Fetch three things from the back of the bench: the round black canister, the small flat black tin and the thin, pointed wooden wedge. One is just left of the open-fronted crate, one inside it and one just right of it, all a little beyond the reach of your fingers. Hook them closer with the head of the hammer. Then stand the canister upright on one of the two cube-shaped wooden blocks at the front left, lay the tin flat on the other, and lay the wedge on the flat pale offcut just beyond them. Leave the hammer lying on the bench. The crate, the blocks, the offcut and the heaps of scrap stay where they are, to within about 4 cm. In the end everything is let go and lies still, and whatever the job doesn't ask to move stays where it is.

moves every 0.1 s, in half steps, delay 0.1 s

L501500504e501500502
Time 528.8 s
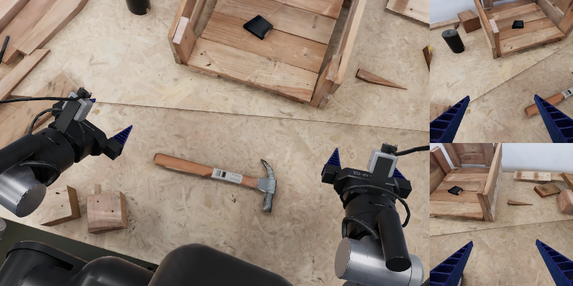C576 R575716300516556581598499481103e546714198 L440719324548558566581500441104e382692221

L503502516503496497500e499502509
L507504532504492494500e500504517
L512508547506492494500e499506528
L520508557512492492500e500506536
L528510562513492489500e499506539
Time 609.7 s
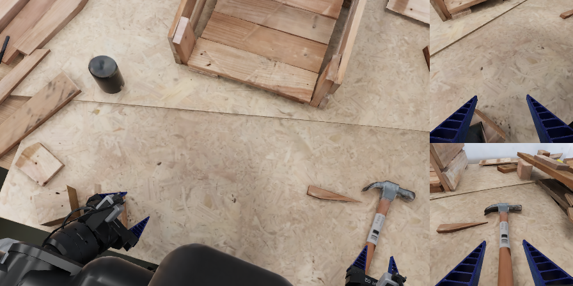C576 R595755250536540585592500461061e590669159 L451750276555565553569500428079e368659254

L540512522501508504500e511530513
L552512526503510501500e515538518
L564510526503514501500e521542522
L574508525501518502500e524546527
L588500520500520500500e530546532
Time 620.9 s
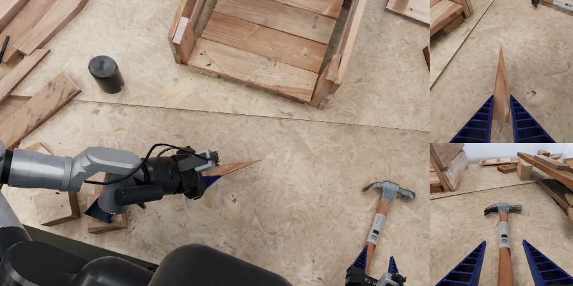C576 R595755250536540585592500461061e590669159 L500760298574564521528499404027e392678280

L457508522497480497490e470504468
L440510523497474497490e462502458
L425510528497470497490e455500450
L412510527497468497490e452494443
L399510525497466499490e451488439
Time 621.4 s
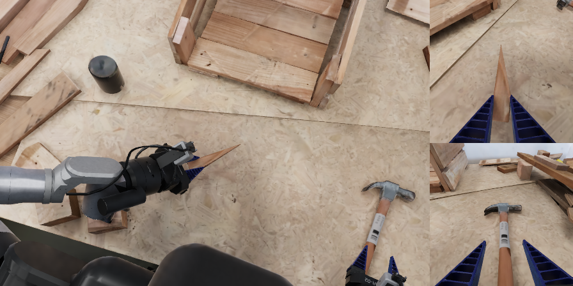C576 R595755250536540585592500461061e590669159 L486761305570562535547496412027e384678271

L388510520500466500490e452480434
L383506516500468500490e453474434
L376502508501470502490e456464435
L377498501501474504490e460458440
L384494494501478504490e466454444
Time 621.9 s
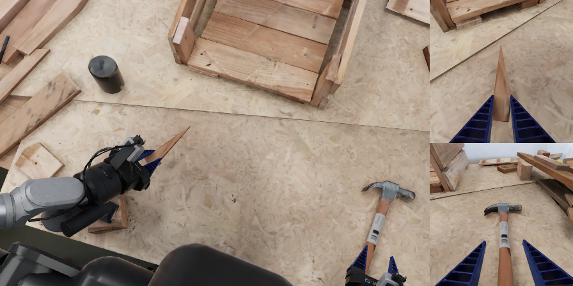C576 R595755250536540585592500461061e590669159 L457762309558561554570495429027e372672255

L394490486499482504490e471450449
L404490481500486506490e476450455
L416488478500490506490e481452464
L429488478499494504490e486454473
L443488477499496504490e490458478
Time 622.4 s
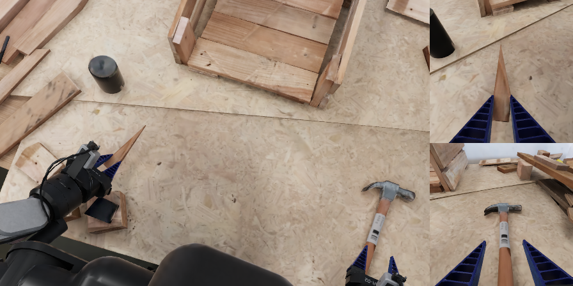C576 R595755250536540585592500461061e590669159 L433759306548562561579498439027e365660244

L457492479e492466484
L471492483499498503490e496474489
L482496491e498484494
L492498496e499492498
hold
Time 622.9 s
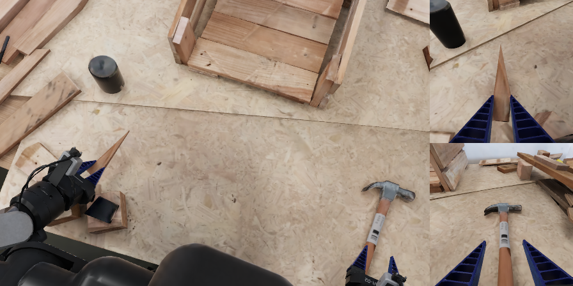C576 R595755250536540585592500461061e590669159 L425757302546564562580499440027e364653240

hold
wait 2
L494502502e499498504
L481506507501496502490e499498504
L462512513501494504490e501500504
L446516517504492505490e501500504
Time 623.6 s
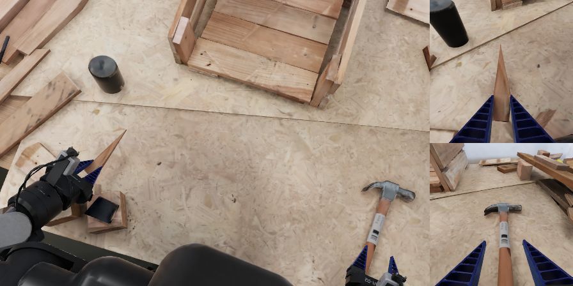C576 R595755250536540585592500461061e590669159 L422758303545564563581500442027e364653241

L431518520506490506490e500502506
L422520519506490506490e500502506
L416518519506490506490e500502506
L414514515506492504490e500502506
L417510512505496502490e500502506
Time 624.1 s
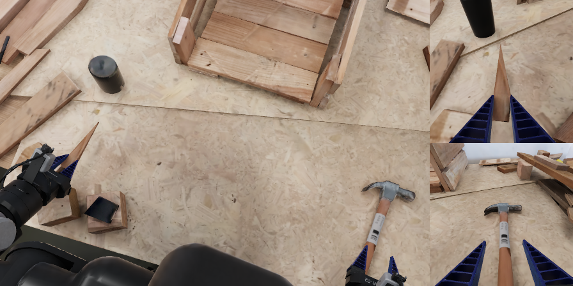C576 R595755250536540585592500461061e590669159 L404761307537562570586506449027e364653242

L418508508505498502490e501502508
L424506501e501502508
L432506494500502500490e501502508
L439504490497504499490e500502506
L443504484495506498490e500500506
